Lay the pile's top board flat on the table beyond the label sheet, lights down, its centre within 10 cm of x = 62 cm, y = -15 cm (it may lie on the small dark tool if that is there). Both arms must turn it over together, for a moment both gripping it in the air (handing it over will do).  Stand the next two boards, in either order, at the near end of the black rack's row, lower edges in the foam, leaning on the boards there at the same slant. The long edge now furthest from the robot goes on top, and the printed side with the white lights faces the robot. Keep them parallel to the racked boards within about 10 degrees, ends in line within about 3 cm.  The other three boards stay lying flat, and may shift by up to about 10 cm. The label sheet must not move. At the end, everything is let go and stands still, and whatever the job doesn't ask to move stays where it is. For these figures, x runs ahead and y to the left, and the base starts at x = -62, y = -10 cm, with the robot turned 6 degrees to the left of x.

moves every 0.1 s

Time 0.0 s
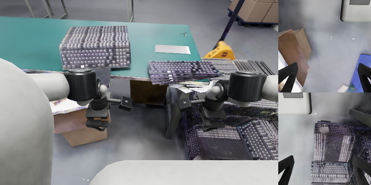C546 R560613324502600501499499600090e614525269 L467611323498600503502503400089e414525268

R505496501499500500470 L505499499498500500460 B500500499
R509492501498500500470 L511497499497500500460
R522481503495500500484 L526495497493500499461
R532472505492500500500 L536493497490499499482
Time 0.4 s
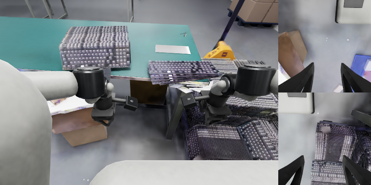C546 R565608325501600497497503600059e615521266 L473611321498600494504494400037e417527274

R545464509491502499500e498466477 L548491496487500499500e528504544
R548460508491501500500e497469478 L555489496485500498500e535503547
R549456509491501500500 L557487496485501499500
R548456509490501500500 L558488493485500498500
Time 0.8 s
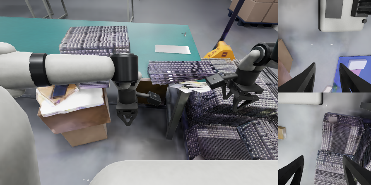C546 R583591329501599483497517599059e615511259 L493608319500596472505472404035e430530291

R547459507490501500500 L558488495485500498500
R546460507490501500500 L557487496485500498500
R541464506491501500500 L557488494485500499500
R535468506491500501500 L558487493485500498500e554493525
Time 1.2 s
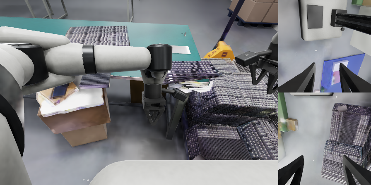C546 R602576332501596471499529596059e613507258 L515604316503587451507450413035e448533303

R521479503493499502500 L558487493485499498500e556490520
R513478507497499500500e478477510 L556487496486500499500
R502477512502498499500 L551489494487501499500
R495488507 L546491492488501498500
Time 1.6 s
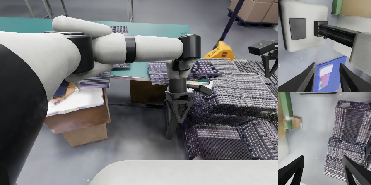C546 R608569334501595468499532595059e607501260 L536599315507575435507434425035e468531309

R496501499 L531494493491501499500
R498504497 L520495495494501500500e526487499
R498503498 L509497497e515487498
R498502498e496496502 L502499503
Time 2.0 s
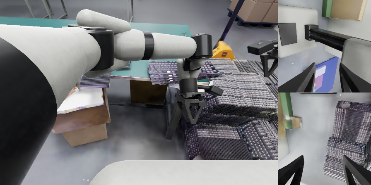C546 R607570333501594466498534594059e607500261 L544598312507569428507428431035e477529310

R498502498e496496501 L500500503
R500499502 L500500502
R500495505 L500500502
L500500502
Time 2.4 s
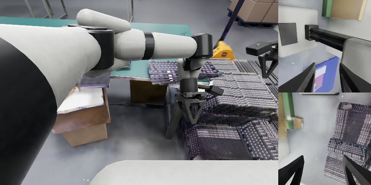C546 R606570333501594466497534594059e606500261 L544598312507569428507428431035e477529309

R501501499 L500500502
L499501502
hold
hold
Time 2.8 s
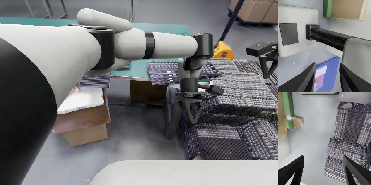C546 R607570333501594466498534594059e606500261 L544598313507570429506428431035e478529309

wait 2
B505501499
B509502499
B514503499
B517504498
B519505498
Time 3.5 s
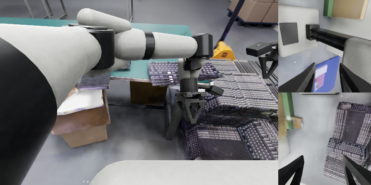C546 R611572331501594466498534594059e610501259 L548600311506570429506428430035e482530308

B519505498
B519505498
B519505498
B519504498
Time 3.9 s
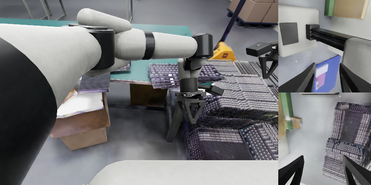C546 R609570334501594466498534594059e609499262 L546598314507570429507428430035e480529310

B519504498
B519504498
B518505498
B518505498
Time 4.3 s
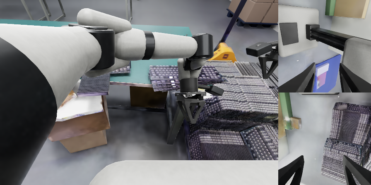C546 R608573331501594466498534594059e607502259 L545600311506570429506428430035e479531308

B518505498
B519505498
B519505498
B519505498
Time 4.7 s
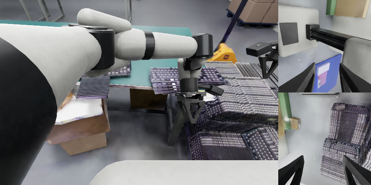C546 R607571335501594466498534594059e606501263 L543599314507570429506428430035e478530311

B519505498
B519504498
B519504498
B519504498
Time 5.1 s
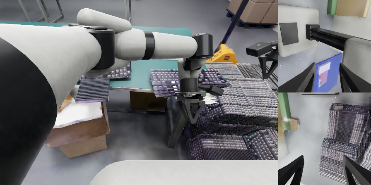C546 R612572336501594466498534594059e611501264 L549600316507570429506428430035e483530313

B518505498
B518505498
B518505498
B519505498
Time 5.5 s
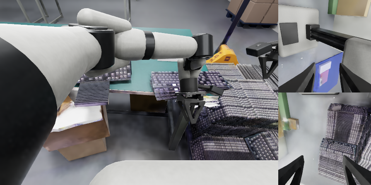C546 R606571331501594466499534594059e605500259 L543598312506570429505428430035e477529309

B519505498
B519505498
B519505498
B519504498
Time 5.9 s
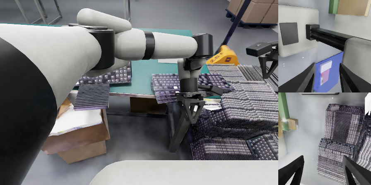C546 R607572333501594466497534594059e606502261 L543600312507570429507428430035e478531309

B519504498
B518504498
B518505498
B518505498
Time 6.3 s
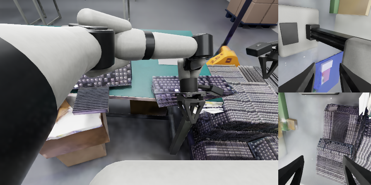C546 R606573331501594466498534594059e605503259 L543601311507570429506428430035e477532307

B519505498
B519505498
B519505498
B519505498
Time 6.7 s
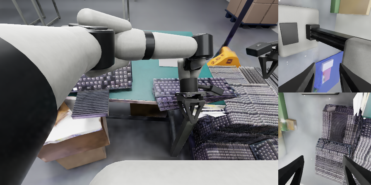C547 R605572331501594466497534594059e605502259 L542600310507570429507428430035e476531307

B519505498
B518505498
B518505498
B518504498
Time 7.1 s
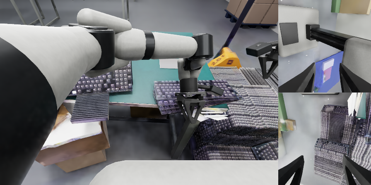C547 R605573331501594466498534594059e604503259 L541601310507570429506428430035e476532307

B519504498
B519504498
B519505498
B519505498
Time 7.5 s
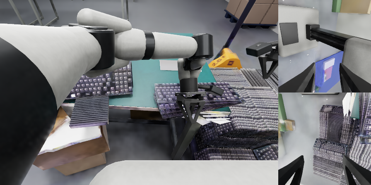C546 R608572331501594466498534594059e607501259 L544600311507570429506428430035e478531308

B519505499
B519505498
B518505498
B518505498
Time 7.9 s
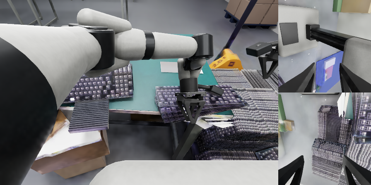C546 R607571334501594466498534594059e606501262 L543599313507570429506428430035e478530310

B518505498
B519505498
B519504498
B519504498
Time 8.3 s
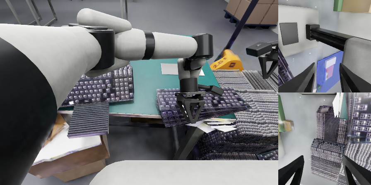C545 R607572333501594466498534594059e606501261 L544600313506570429506428430035e478531310

B519504498
B519505498
B519505498
B518505498
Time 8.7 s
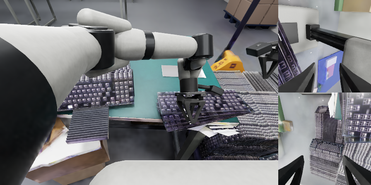C546 R605573334501594466498534594059e604502262 L542600313507570429506428430035e476531310

B518505498
B518505498
B519505498
B519505498
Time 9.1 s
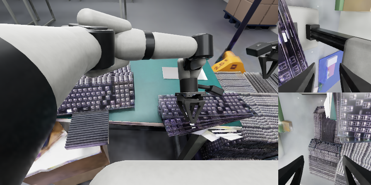C545 R610570335501594466498534594059e609500263 L547598315506570429506428430035e481529312

B519505498
B519505498
B519505498
B519504498
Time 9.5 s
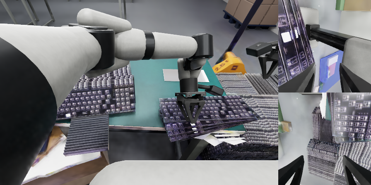C547 R613573329501594466499534594059e612502257 L550600309506570429506428430035e484531306

B518504498
B518504498
B518505498
B519505498
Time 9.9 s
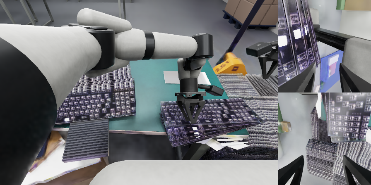C546 R606570329501594466499534594059e605499257 L542597309506570429506428430035e476528307

B519505498
B519505498
B519505498
B519505498
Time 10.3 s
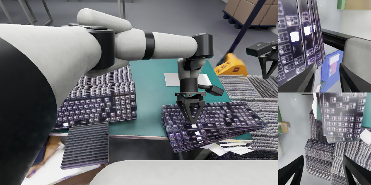C546 R604573331501594466498534594059e603502259 L540600311506570429506428430035e474531308

B519505498
B518505498
B518505498
B518504498
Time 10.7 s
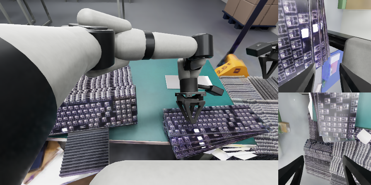C546 R607574330501594466498534594059e606503258 L543601310506570429506428430035e477532307

B518504499
B519504498
B519505498
B519505498
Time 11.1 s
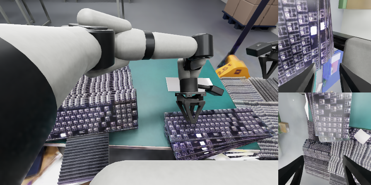C546 R609577334501594466498534594059e609506262 L546604314507570429506428430035e480535311

B519505498
B519505498
B519505498
B519505498
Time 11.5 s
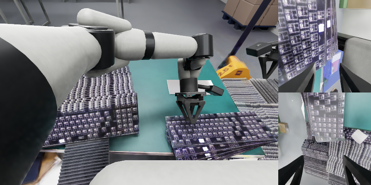C546 R607571331501594466499534594059e605500259 L543598311506570429506428430035e477529309

B518505498
B518505498
B518505498
B519505498
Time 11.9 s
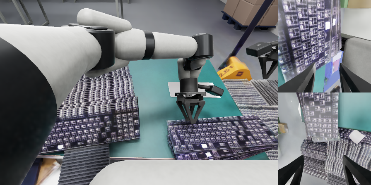C546 R609571334501594466498534594059e608500262 L546599314506570429506428430035e480530311

B519505498
B519504498
B519504498
B518504498
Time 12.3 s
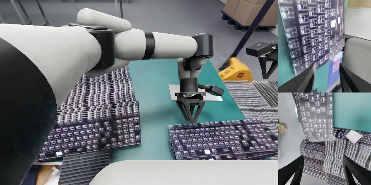C546 R609569339502594466496534594059e610499267 L546597318508570429508428431035e480528313

B518505498
B518505498
B519505498
B519505498
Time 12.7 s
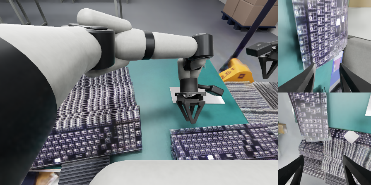C546 R607572330501594466498534594059e606501258 L544599310506570429506428430035e478530307

B519505498
B519505498
B519505498
B514504499
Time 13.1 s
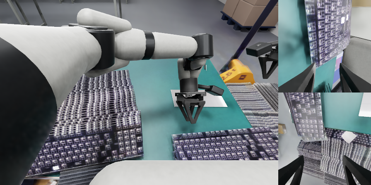C546 R608575331501594466498534594059e607504259 L545602311506570429506428430035e479533307

B509502499
hold
hold
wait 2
L502507498
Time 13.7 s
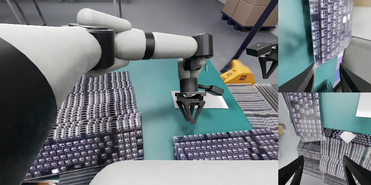C546 R606571331501594466499534594059e605501259 L543599312506570429506429430035e477531309

L504515497500499499500
L504525493
L504531489e505515500
L503528486e505511500
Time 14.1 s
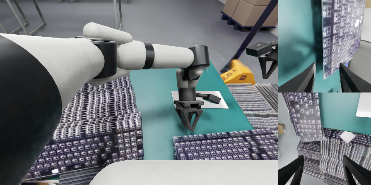C546 R606571331501594466499534594059e605501259 L543610310507571430507430429035e477536309

L503521484
L504512484
L504506482
L503501484
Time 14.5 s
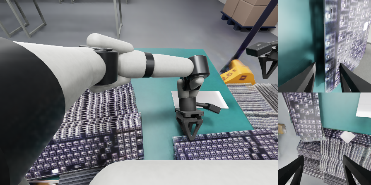C546 R606571331501594466499534594059e605501259 L544615304506571430506430429035e477540309

L502501488
L501500494e501495500
L500499496e502493500
hold
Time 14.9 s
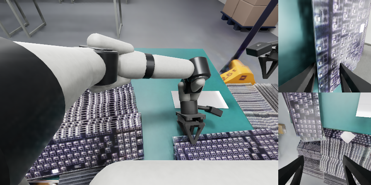C546 R606571331501594466499534594059e605501259 L545615302507570429506429430035e477540309

hold
hold
hold
hold
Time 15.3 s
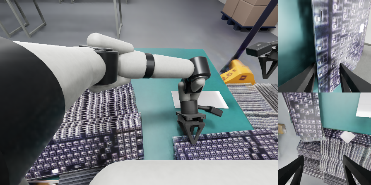C546 R606571331501594466499534594059e605501259 L545615302507570429506429430035e477540309

hold
hold
L500502502501500500465
L500504505501500500465
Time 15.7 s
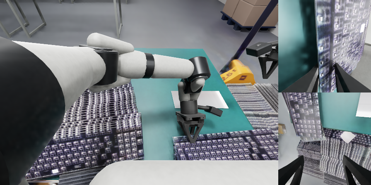C546 R606571331501594466499534594059e605501259 L545615302507570429506428430022e477540309

L500499504500500500479
L499496504501500500479
L499487504502501500479
Re493494501 L500480503e501479499
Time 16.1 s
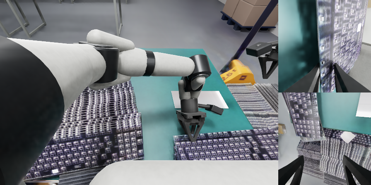C546 R606572331500594465499535594059e605501260 L545612302507569428505428431018e477537309

Re492493502 L500472498503500501481e498475499
R499497503 L499469497506500501484
R498496504 L499467491508500501486
L499467487509500501489
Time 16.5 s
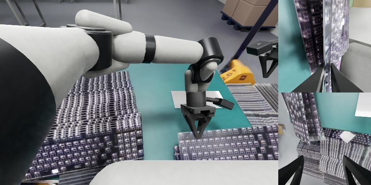C546 R606571332501594466499534594059e603499260 L545600298506574433506433426009e475529308

R501502498 L497470495510501501491e493476496
L495474506510501501493e497466493
Re492493502 L492477520512500501500
Re491492502 L491478523510501501500
